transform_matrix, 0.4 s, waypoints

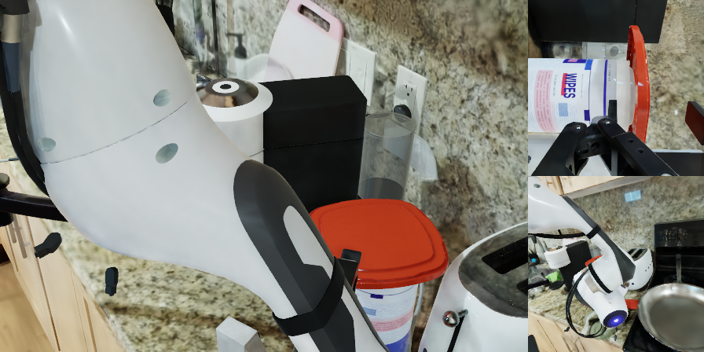R 572 172 225, 49 87 2, -1 -1 100, 66. Camera 347 -357 742, 19 81 -55, 97 -23 0
matrix: -0.873 -0.014 0.488 0.572 0.488 -0.015 0.873 0.172 -0.005 1.000 0.019 0.225; gripper: 0.066

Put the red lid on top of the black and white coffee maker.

matrix: -0.870 0.001 0.493 0.578 0.493 0.006 0.870 0.182 -0.002 1.000 -0.006 0.223; gripper: 0.046
